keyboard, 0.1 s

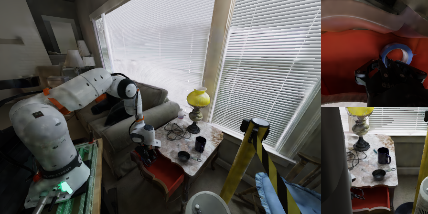R -87 830 649, 0 100 0, -68 0 73, 17. Camera 744, 0 45 89, 100 0 0

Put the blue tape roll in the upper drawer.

> x16
